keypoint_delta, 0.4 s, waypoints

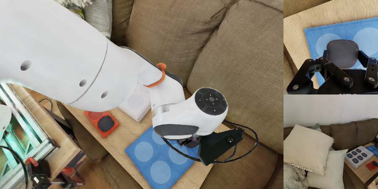R 140 632 145, 6 100 -1, -86 5 -51, 74. Camera 880, -9 86 50, 99 11 0

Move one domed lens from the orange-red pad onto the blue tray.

R524524514466502478532498522
